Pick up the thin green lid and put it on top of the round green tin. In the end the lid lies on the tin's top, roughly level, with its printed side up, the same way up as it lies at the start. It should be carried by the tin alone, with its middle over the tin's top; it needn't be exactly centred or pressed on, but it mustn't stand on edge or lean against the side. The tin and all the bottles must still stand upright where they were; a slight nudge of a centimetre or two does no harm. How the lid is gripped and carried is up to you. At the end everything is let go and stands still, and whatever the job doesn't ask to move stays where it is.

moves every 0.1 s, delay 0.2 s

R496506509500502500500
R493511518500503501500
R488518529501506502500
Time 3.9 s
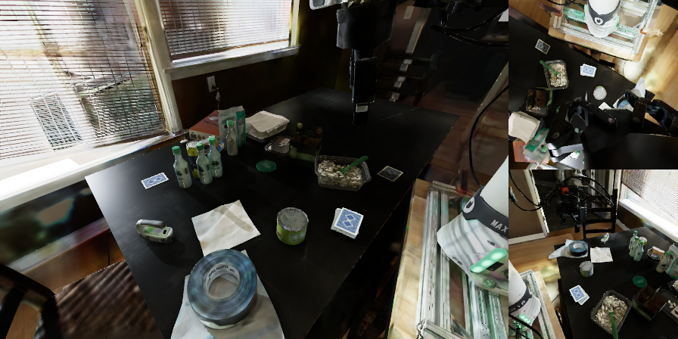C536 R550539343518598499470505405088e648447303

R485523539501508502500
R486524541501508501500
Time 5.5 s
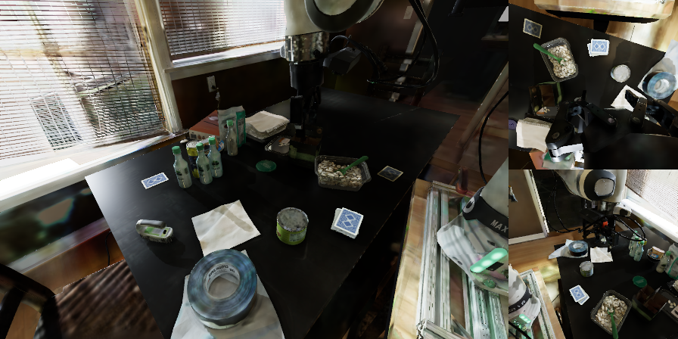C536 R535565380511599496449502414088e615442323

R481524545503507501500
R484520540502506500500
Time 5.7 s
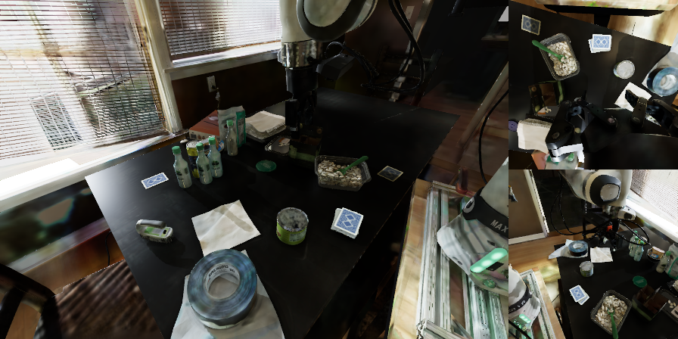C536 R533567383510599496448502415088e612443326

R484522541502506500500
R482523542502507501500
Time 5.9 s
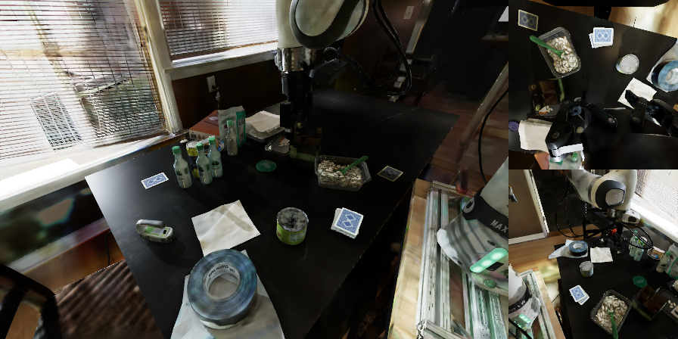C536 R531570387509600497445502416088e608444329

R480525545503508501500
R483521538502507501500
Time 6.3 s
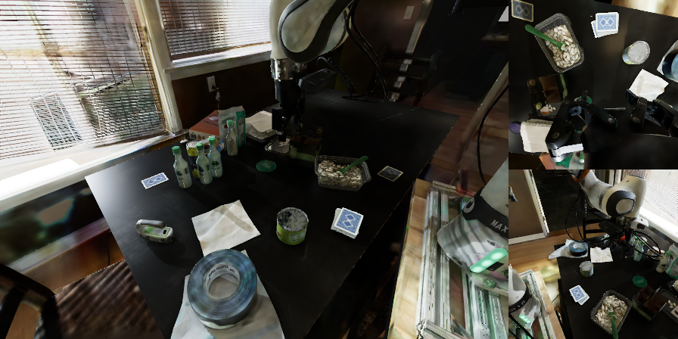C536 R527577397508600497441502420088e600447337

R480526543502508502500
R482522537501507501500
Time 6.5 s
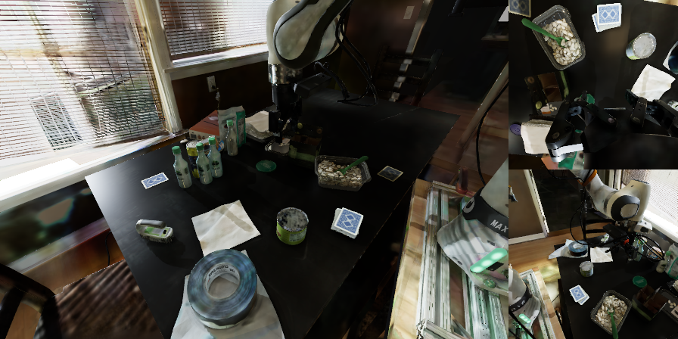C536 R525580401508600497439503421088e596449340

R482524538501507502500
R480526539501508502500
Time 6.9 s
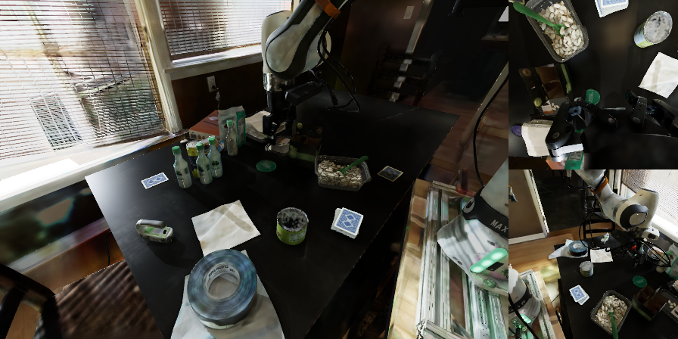C536 R522588411507600498435503424088e589454347

R481526536501507502500
R480527537501508503500
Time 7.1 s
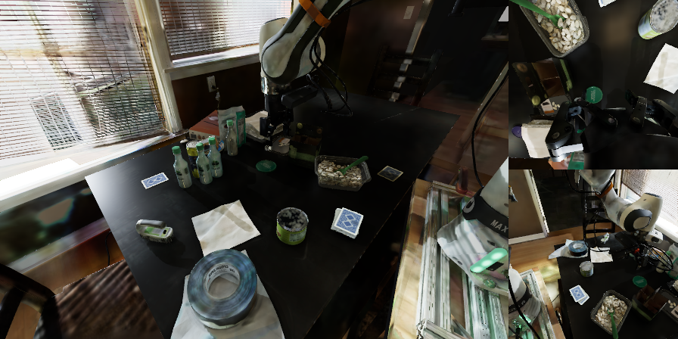C536 R520591415506600498432503426088e586457350

R479530540501509503500
R482525535501508503500
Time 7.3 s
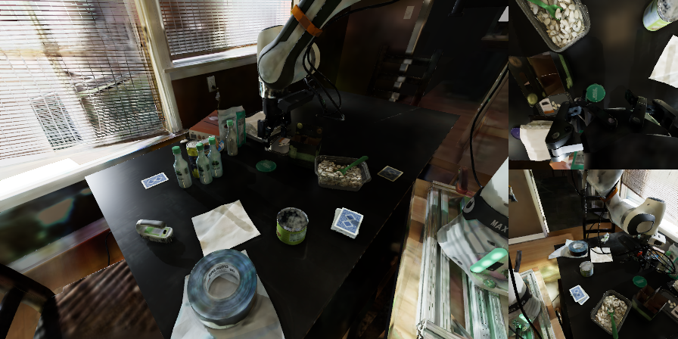C536 R518595419506600498431503428088e583460354

R482528535501508503500
R481531535501508503500
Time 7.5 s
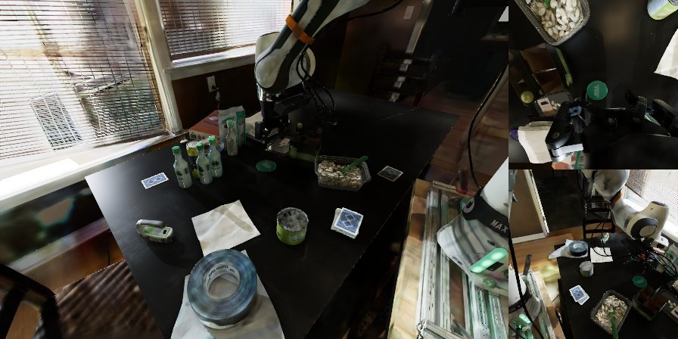C536 R516599424505600499429503430088e581464357

R481532536501508503500
R483529532501507502500
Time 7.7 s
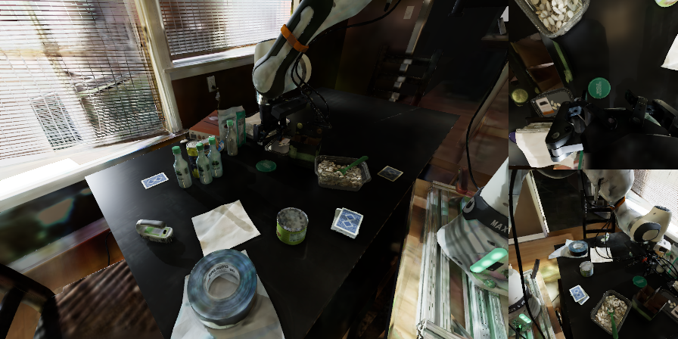C536 R514603427504600499427502432088e578468360

R484527529501507503500
R486523524501507503500
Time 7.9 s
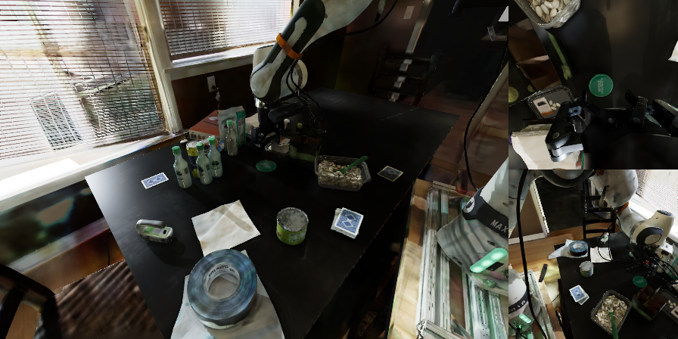C536 R512608431504600499425502434088e576472363

R487520521501507503500
R489516518501507502500
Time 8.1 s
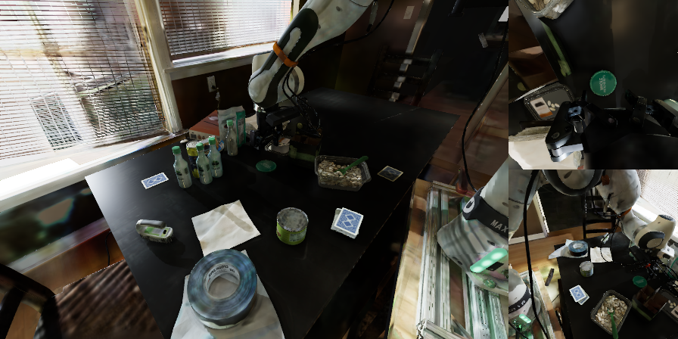C536 R511612434503600499423501436088e574476365

R490513515501506502500
R491510514502506502500
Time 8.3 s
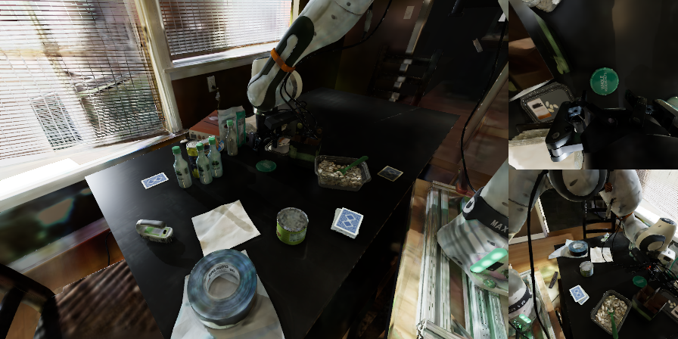C536 R510615436502600499422501438088e573479367

R492508512501504502500
R493508510501504502500
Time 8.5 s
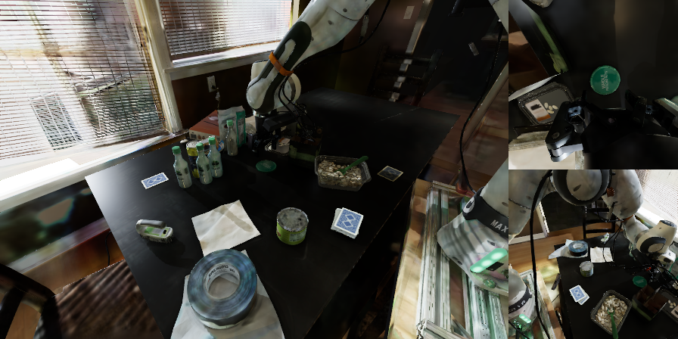C536 R509617437502600499421501439088e572481368

R494508510501503502500
R494509509501503502500
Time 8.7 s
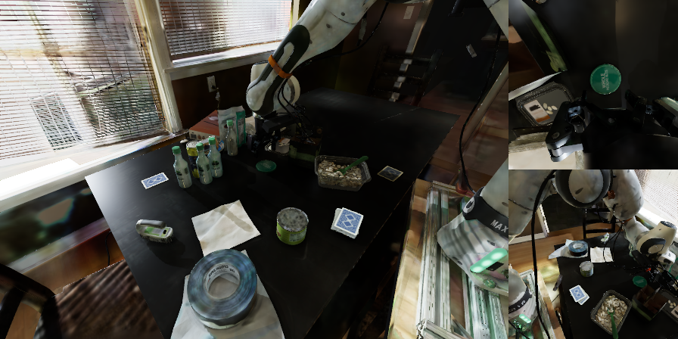C536 R509618438502600499420501440088e572482368

R495506509501503502500
R495504508501503502500
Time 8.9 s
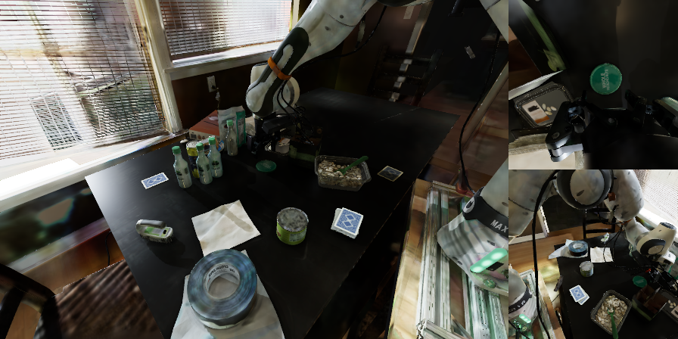C536 R509620438502600499420501440088e571483369

R495501508
R495499507
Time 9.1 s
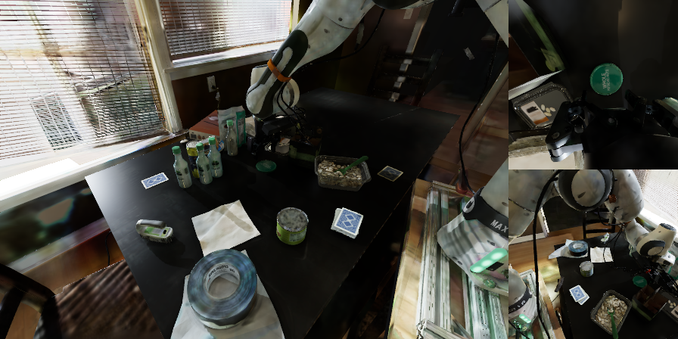C536 R509621438502600499420501440088e571484369

R495498507
R495499506
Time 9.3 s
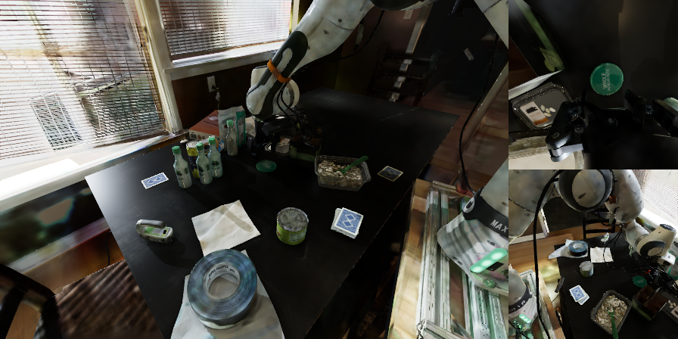C536 R509621438501600499420501440088e571485369

R496499506
R498500504
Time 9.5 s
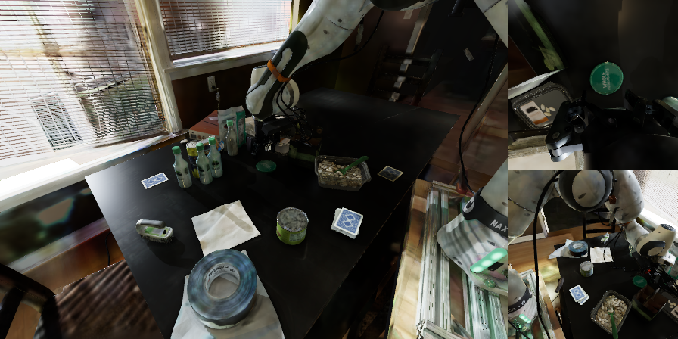C536 R508621439501600499419500441088e571485369

R499501502
hold
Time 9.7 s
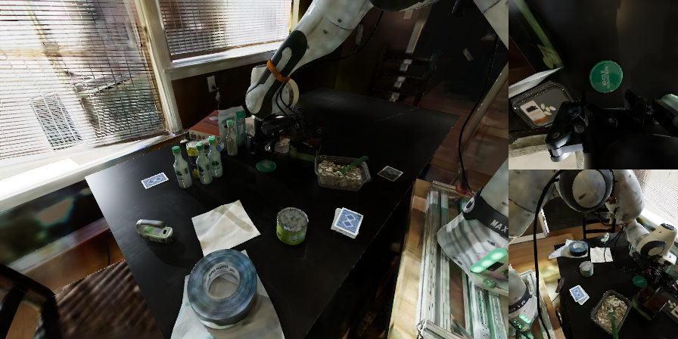C536 R507621440500600500419500442088e571485369

hold
hold
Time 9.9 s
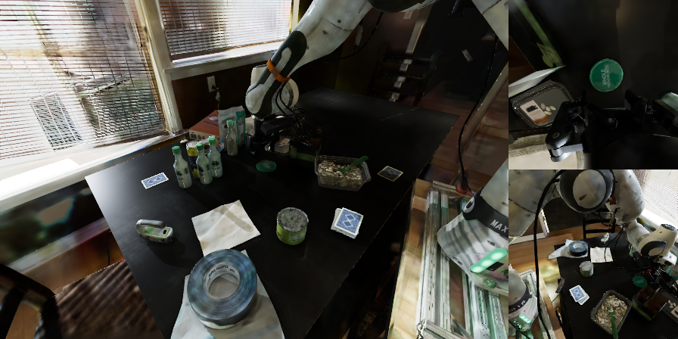C536 R507621440500600500418500442088e571485370

hold
hold
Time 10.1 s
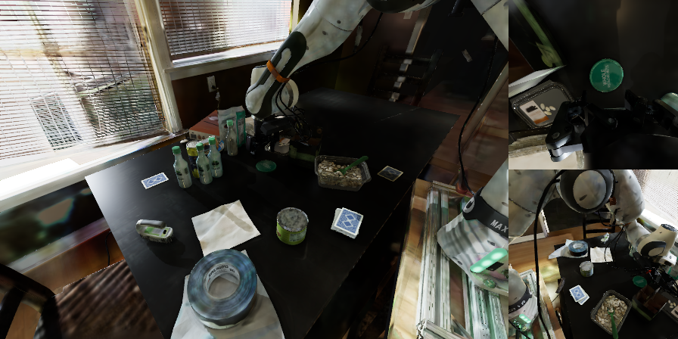C536 R507621440500600500418500442088e571486370

R496508499
R492517499
R492517499
R493520499
R495520499
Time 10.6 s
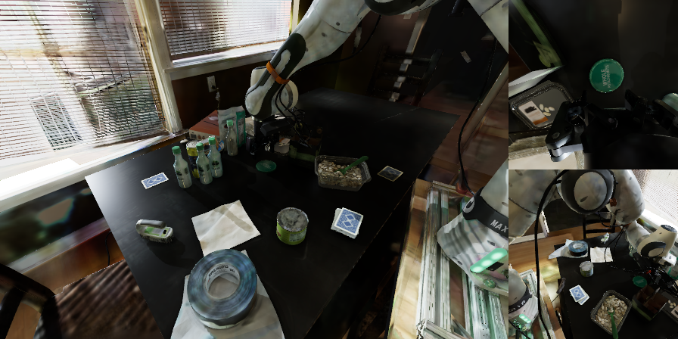C536 R507623440500600500418500442088e570487370

R496514500
R496512500
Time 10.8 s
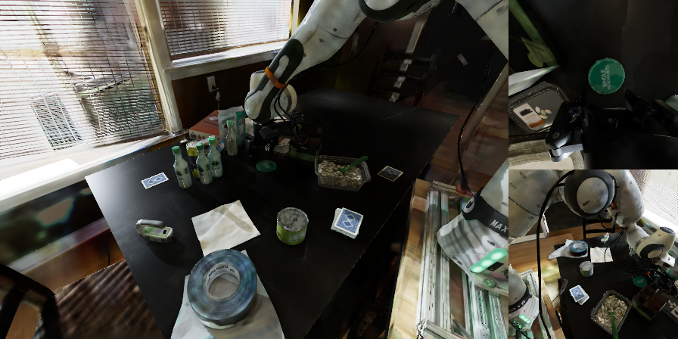C536 R506626440500600500418500442088e569489371

R496510500
R497508499
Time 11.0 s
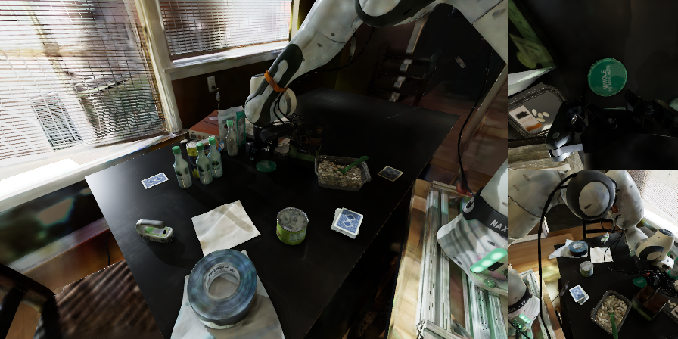C536 R506628440500600500418500442088e569491371

R498507498
R499505496
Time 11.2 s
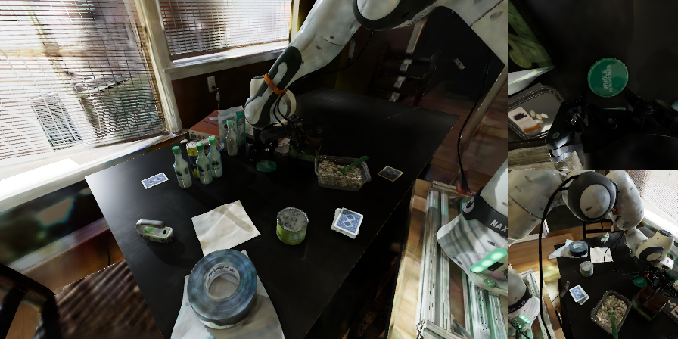C536 R506630440500600500418500442088e568492371

R500503494
R501501492
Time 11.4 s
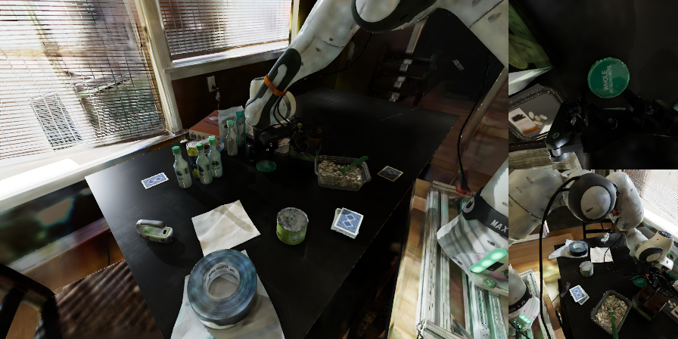C536 R506631440500600500418500442088e568492372

R502501490
R503501489
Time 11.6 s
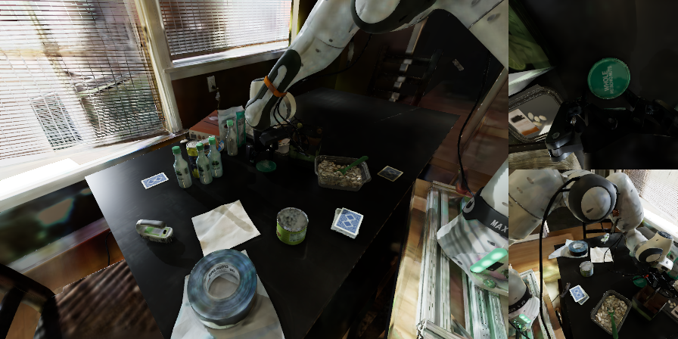C536 R506631440500600500418500442088e568493372

R504502487
R504501488
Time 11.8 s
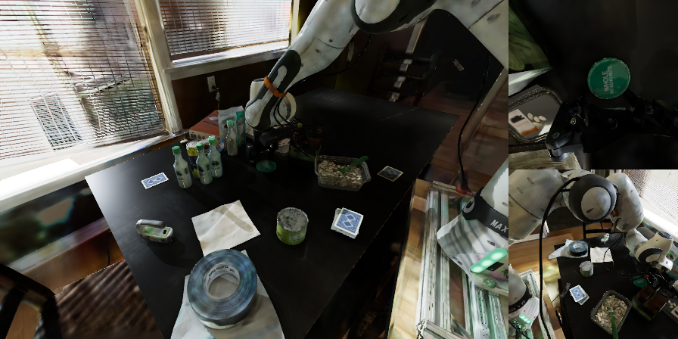C536 R506631440500600500418500442088e568493372

R504499489
R503499490
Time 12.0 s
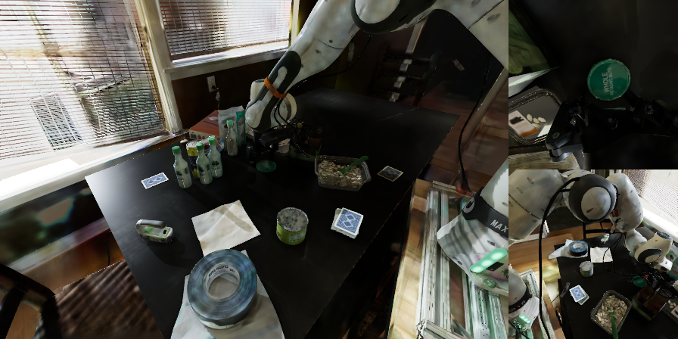C536 R507632439500600500418500442088e568493372

R504499490
R504499490
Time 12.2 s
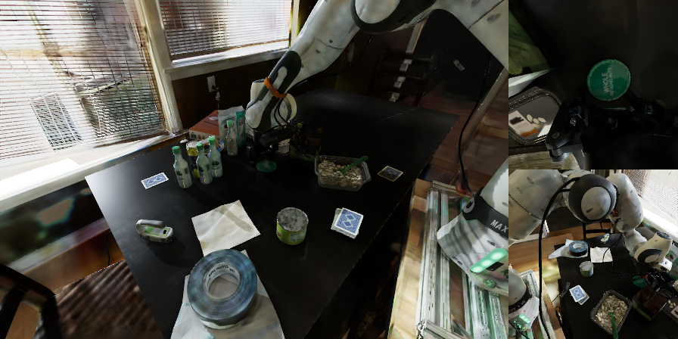C536 R507632439500600500418500442088e568493371

R504499490
R504499490
R503499490
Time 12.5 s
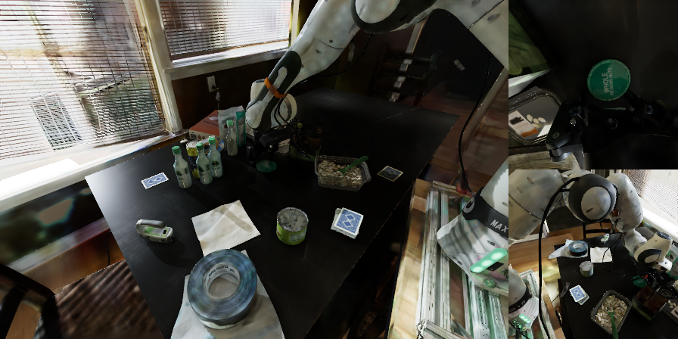C536 R507632439499600501418500442088e568492371

R503499493
R501499496
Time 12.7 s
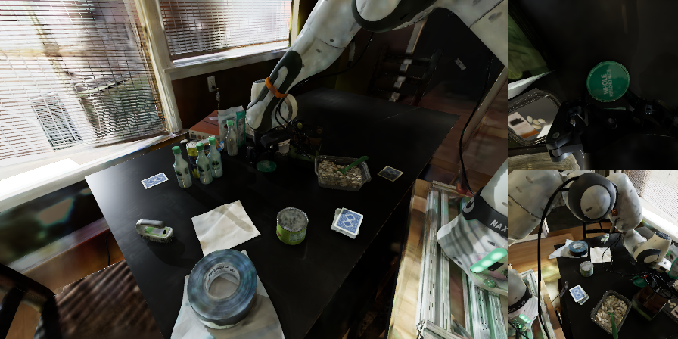C536 R507632438499600500418500442088e568492371

hold
hold
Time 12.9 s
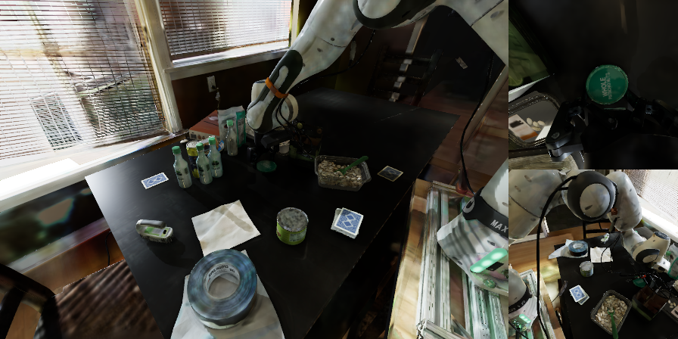C536 R508632437500600500418500442088e568491371

R499499502
R499499502
